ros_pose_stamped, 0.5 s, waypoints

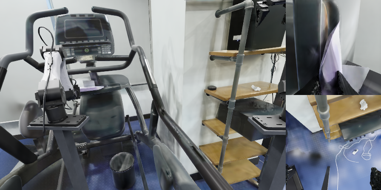R 273 -447 393, 49 -2 -87, -1 -100 1, 94. L 488 635 49, 92 33 -19, 18 7 98, 18. Camera -415 -5 345, 93 15 -35, 13 -99 -7
right_pose: {position: {x: 0.2732, y: -0.4465, z: 0.3932}, orientation: {x: 0.967, y: -0.004, z: 0.256, w: 0.008}}
right_gripper: {position: 0.0940}
left_pose: {position: {x: 0.4885, y: 0.6346, z: 0.0492}, orientation: {x: 0.441, y: 0.632, z: 0.520, w: 0.368}}
left_gripper: {position: 0.0185}

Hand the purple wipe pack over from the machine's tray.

left_pose: {position: {x: 0.4205, y: 0.6065, z: 0.0791}, orientation: {x: 0.451, y: 0.640, z: 0.507, w: 0.361}}
left_gripper: {position: 0.0000}
